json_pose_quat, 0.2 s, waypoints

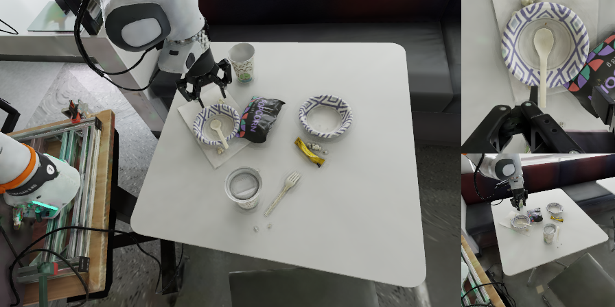R 507 112 164, 3 -8 -100, 97 24 1, 60. Camera 587 -370 733, -8 47 -88, 97 -14 -17
{"arm": {"position": [0.507, 0.112, 0.164], "rotation": [0.035, 0.615, 0.788, -0.023], "gripper": 0.060}}

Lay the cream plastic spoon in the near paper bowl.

{"arm": {"position": [0.511, 0.124, 0.178], "rotation": [0.001, 0.612, 0.791, -0.003]}}
